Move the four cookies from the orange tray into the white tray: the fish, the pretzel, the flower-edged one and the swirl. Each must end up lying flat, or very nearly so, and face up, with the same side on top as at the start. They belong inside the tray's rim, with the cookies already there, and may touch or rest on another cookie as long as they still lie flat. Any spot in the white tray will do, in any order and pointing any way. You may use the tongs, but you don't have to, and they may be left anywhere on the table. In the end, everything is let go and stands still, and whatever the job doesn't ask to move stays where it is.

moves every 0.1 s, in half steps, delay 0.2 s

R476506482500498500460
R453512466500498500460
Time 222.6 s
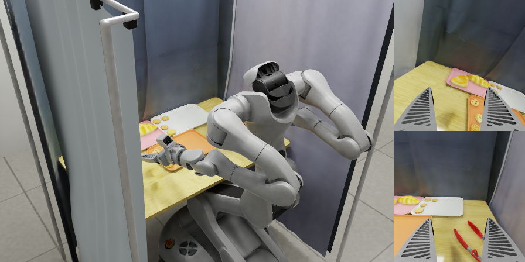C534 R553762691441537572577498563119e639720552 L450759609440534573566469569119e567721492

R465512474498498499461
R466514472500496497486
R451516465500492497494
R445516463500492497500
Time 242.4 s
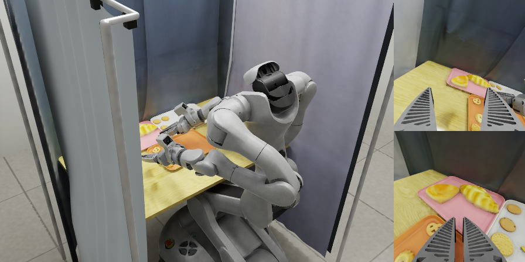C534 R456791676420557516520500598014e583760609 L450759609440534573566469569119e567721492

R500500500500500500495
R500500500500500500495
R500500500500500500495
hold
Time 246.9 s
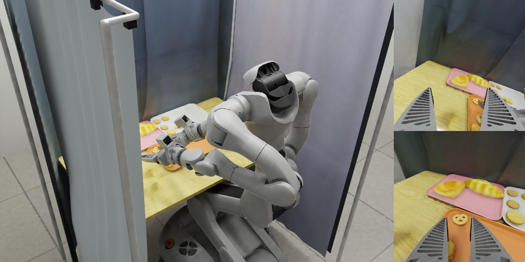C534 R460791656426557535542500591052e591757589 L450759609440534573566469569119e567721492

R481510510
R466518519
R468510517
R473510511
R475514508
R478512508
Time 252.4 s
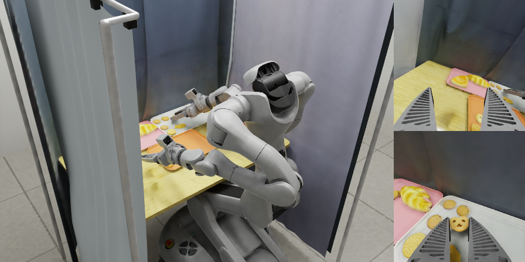C534 R472795726426557535543500590043e588759636 L450759609440534573566469569119e567721492

R505502522
R503502515
R501506511
R502506510
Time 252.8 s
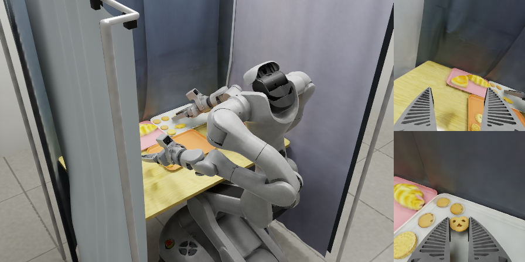C534 R472797729426557535543500590043e589758638 L450759609440534573566469569119e567721492

R502508507
R502508507
R503510505
R503508505
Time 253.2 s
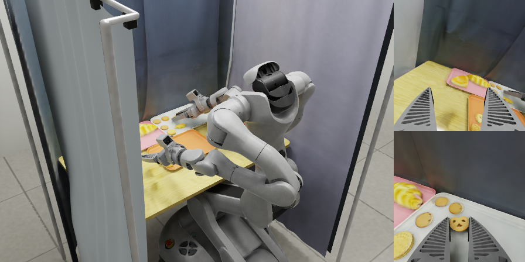C534 R472799730426557535543500590043e589758638 L450759609440534573566469569119e567721492

R502504504
R502500504
R502498504
R502498504
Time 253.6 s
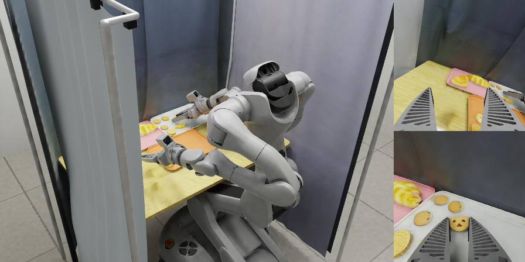C534 R473800730426557535543500590043e589758638 L450759609440534573566469569119e567721492

R502498504
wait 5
R500500500500500500515
R500500500500500500515
R500500500500500500509
hold
hold
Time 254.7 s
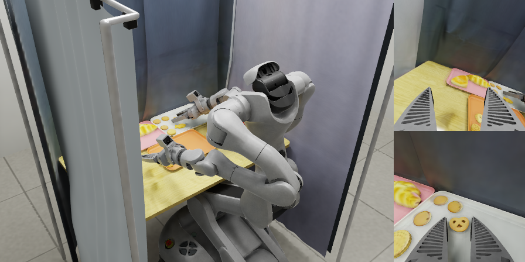C534 R473800730426557535543500590056e589758638 L450759609440534573566469569119e567721492

hold
R501476493
R501452486
R501454462500496500500
R501466439500492500500
R504482423500490500500
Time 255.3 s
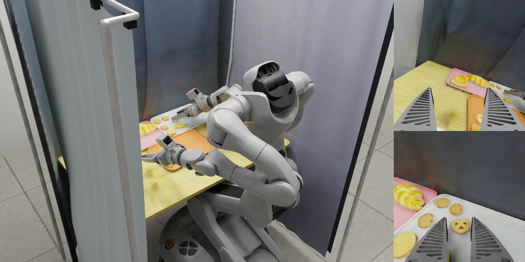C534 R473793728426557535542500591056e590759637 L450759609440534573566469569119e567721492

R502494447497494500500
R503500446497494500495
R503498430498492499495
R503500414498488499495
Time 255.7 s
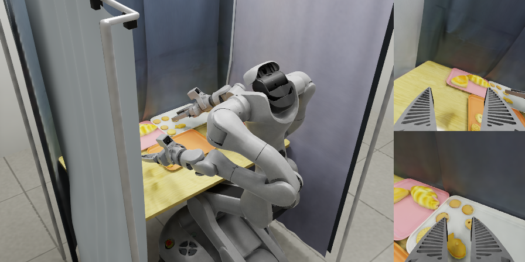C534 R474790717424556532538500592054e594760634 L450759609440534573566469569119e567721492

R503502440500492500495
R503504440500492500495
R505502429498490499500
R507502420498488499500
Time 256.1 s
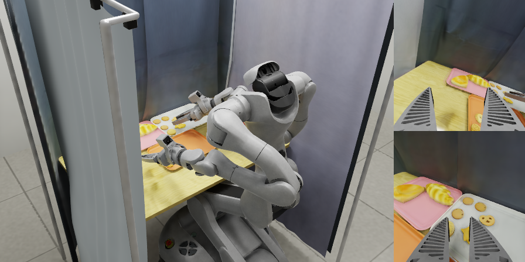C534 R474789704422556527532500595045e598761629 L450759609440534573566469569119e567721492

R506504440498492499500
R504506439498492499500
R505504429500490500500
R507504420500488500500
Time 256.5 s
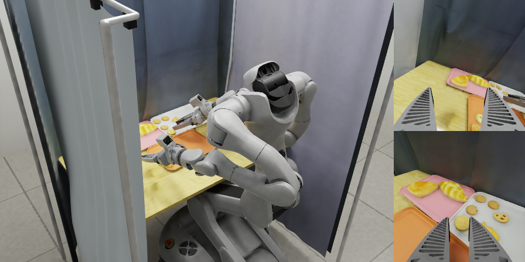C534 R474788692420557522526500596045e602762625 L450759609440534573566469569119e567721492

R505504444500492500500
R505502444498490499500
R505500431500488500500
R505504421501488498500
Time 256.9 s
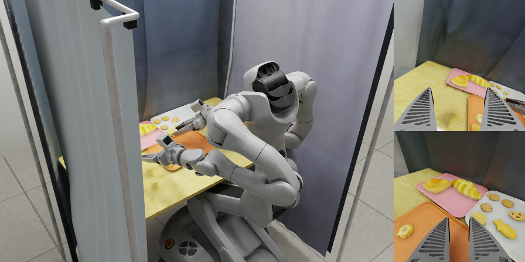C534 R475789679419556516519500598045e607763621 L450759609440534573566469569119e567721492

R504504441500492500500
R505504447498492499500
R505502434500488500500
R507502423501486498500
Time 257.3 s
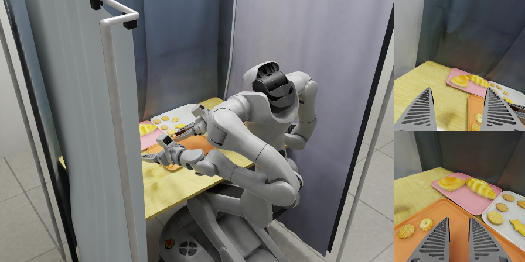C534 R475789667418556510513500599045e611763619 L450759609440534573566469569119e567721492

R506504445501490498500
R506504445500492500500
R505504431500490500500
R505502429500488500500
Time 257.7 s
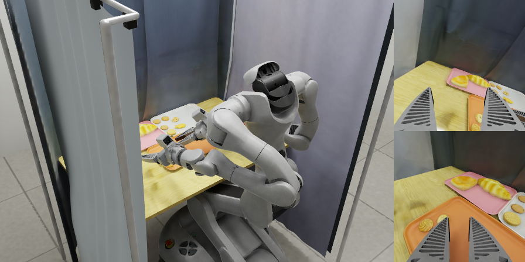C534 R476789654418557504505500600045e615762617 L450759609440534573566469569119e567721492

R505502450500490500500
R504502457500492500500
R503504459500494500500
R502504466500494500500
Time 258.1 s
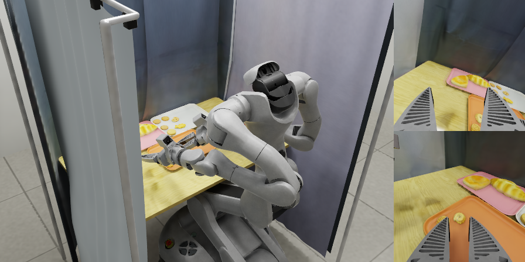C534 R477790643418557498498500600045e619762615 L450759609440534573566469569119e567721492

R503504474
R502502476500496500500
R501500480
R501500486500498500500
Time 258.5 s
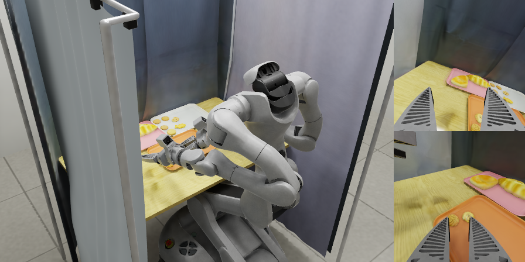C534 R477790637418557495494500600045e620761614 L450759609440534573566469569119e567721492

R501502486500498500500
R501502486
R501500486501496498500
R500500487
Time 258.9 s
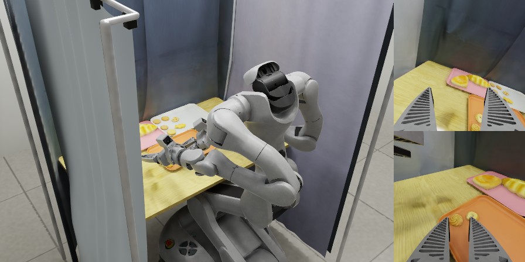C534 R477791635418557494493501600045e621761614 L450759609440534573566469569119e567721492

R501500493
hold
hold
hold
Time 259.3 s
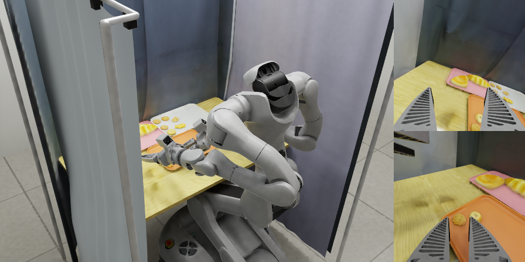C534 R477791634418557493492500600045e620761615 L450759609440534573566469569119e567721492

R480508496
R464518496
R466510503
R472510503
R474514500
R479516501
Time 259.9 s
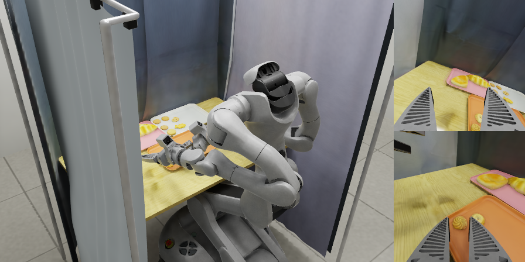C534 R472794633419558493492500600045e617762615 L450759609440534573566469569119e567721492

R485508503
R490508502
R494510501
R496512499
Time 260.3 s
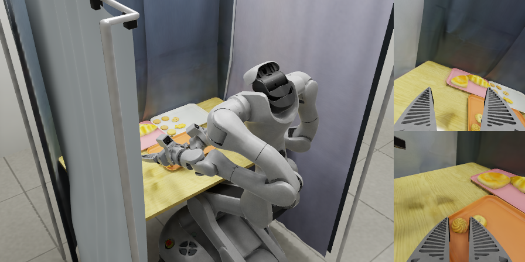C534 R469797633418557493492500600045e615762615 L450759609440534573566469569119e567721492

R497512497
R500512497
R500512497
R501514498
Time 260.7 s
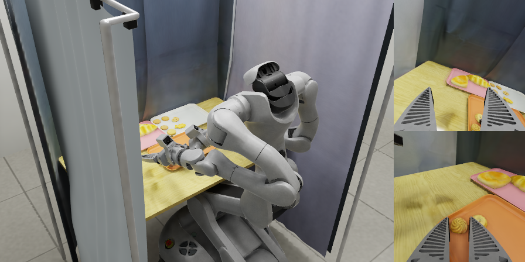C534 R469799633418557493492500600045e615762614 L450759609440534573566469569119e567721492

R501510498500500500495
R500506500500500500495
R500504500500500500495
R500502500500500500495
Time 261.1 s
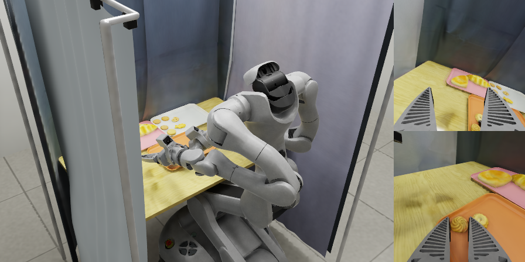C534 R469800633418557493492500600040e616762614 L450759609440534573566469569119e567721492

R500502500500500500495
R501502498500500500495
R501502498500500500495
R502502501500500500495
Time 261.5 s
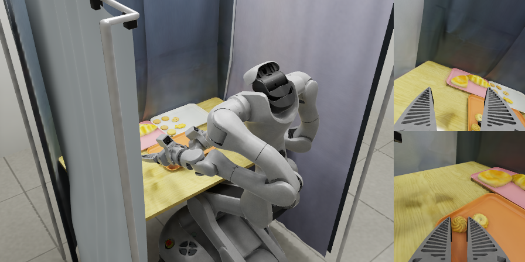C534 R469800633418557493491500600035e616762614 L450759609440534573566469569119e567721492

R502502501500500500508
hold
hold
hold
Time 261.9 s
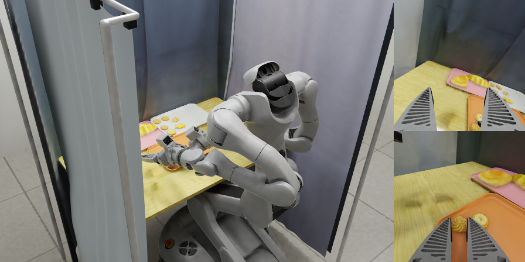C534 R469800633418557493491500600035e616762614 L450759609440534573566469569119e567721492

R504480508500502500500
R506458515500504500500
R509454536499508502500
R510460557499512502500
R514470561499514502500
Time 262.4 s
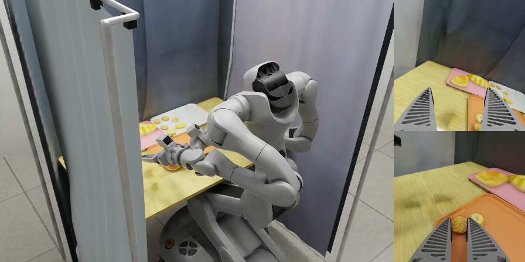C534 R471796637418557496495500600035e615762614 L450759609440534573566469569119e567721492

R509480530499508502500
R509488530499508502500
R514488553499512502500
R519486565499516502500
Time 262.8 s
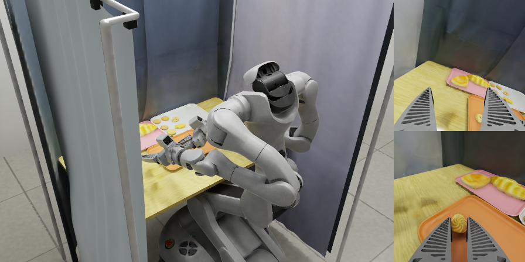C534 R473793648418557503503500600035e615762614 L450759609440534573566469569119e567721492

R511490540499510502500
R511492540499510502500
R514492556499514502500
R517494564499516502500
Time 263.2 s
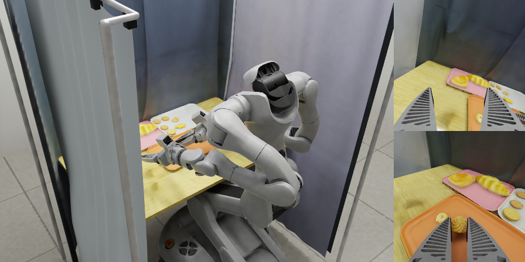C534 R477791660419557510512500599035e614762614 L450759609440534573566469569119e567721492

R512494541499510502500
R512496541499510502500
R514496556499512502500
R516496565499516502500
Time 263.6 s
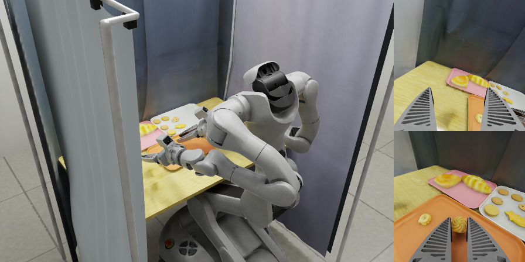C534 R481791671420557518521499598035e613763613 L450759609440534573566469569119e567721492

R510494545499510502500
R510494545499510502500
R511494559500514500500
R514494568500516500500
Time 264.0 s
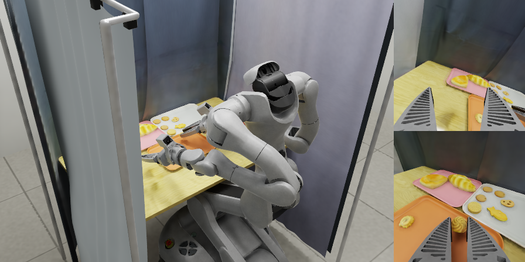C534 R485791683422557525530500595035e611763614 L450759609440534573566469569119e567721492

R509492549500510503500
R510494550500510503500
R513496560500514503500
R515496570499516502500
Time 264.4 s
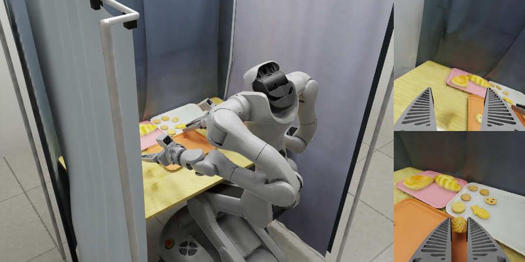C534 R488791694425557532539500592035e609763615 L450759609440534573566469569119e567721492

R508492550502510501500
R508494550502510501500
R512498564500514503500
R512498570500516503500
